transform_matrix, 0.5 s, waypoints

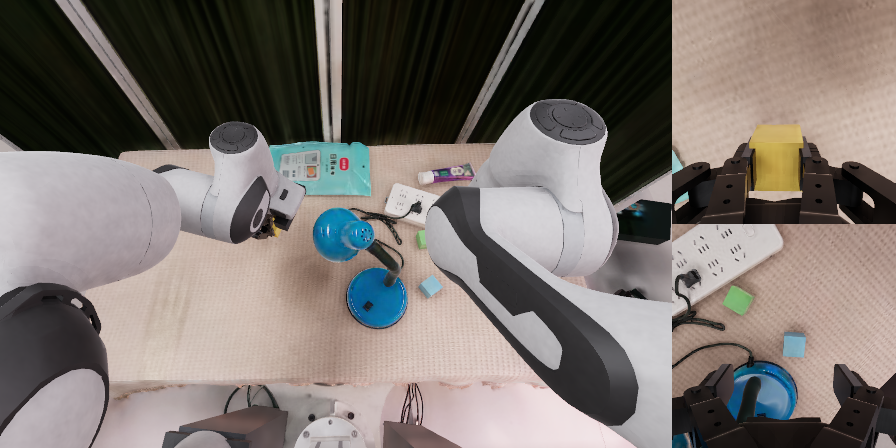R 443 -199 230, 0 0 -100, -70 -71 0, 72. L 501 186 84, 1 0 -100, -96 27 -1, 25. Camera 187 -4 840, 40 6 -92, 10 -99 -2
right matrix: 0.710 -0.704 0.003 0.443 -0.704 -0.710 0.002 -0.199 0.001 -0.004 -1.000 0.230; gripper: 0.072
left matrix: -0.272 -0.962 0.009 0.501 -0.962 0.272 0.004 0.186 -0.006 -0.007 -1.000 0.084; gripper: 0.025

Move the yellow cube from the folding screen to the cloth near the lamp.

right matrix: 0.892 -0.451 -0.002 0.485 -0.451 -0.892 0.007 -0.188 -0.005 -0.006 -1.000 0.192
left matrix: -0.319 -0.948 -0.009 0.405 -0.948 0.319 0.003 0.164 0.000 0.009 -1.000 0.115; gripper: 0.000
